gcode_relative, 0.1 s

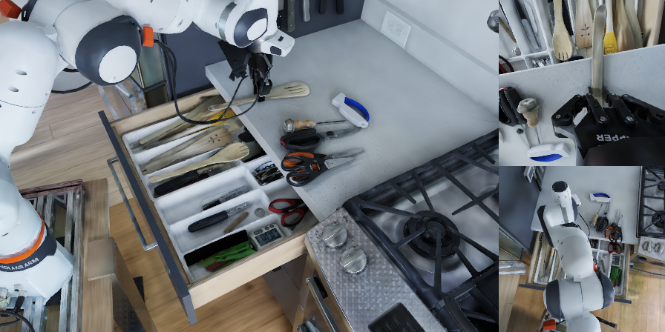R 609 377 13, 0 0 -100, -12 99 0, 29. Camera 376 -559 798, 14 64 -75, 98 -21 0

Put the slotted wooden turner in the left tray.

G91 G1 X-0.6 Y-0.5 Z6.2 A0.0 B0.0 C0.0 S0.0
